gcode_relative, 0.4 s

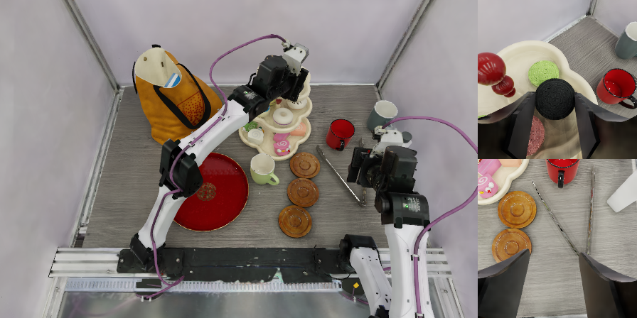R 212 -319 234, 82 -6 -57, -7 -100 0, 57. L 489 -149 289, 73 -62 -28, -65 -76 0, 45. Camera -176 13 961, 50 2 -87, 1 -100 -2

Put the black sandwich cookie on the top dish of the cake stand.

T1 G91 G1 X0.0 Y0.0 Z0.0 A0.0 B0.0 C0.0 S56.7
T2 G91 G1 X-0.1 Y-0.1 Z-1.2 A0.0 B0.0 C0.0 S23.7
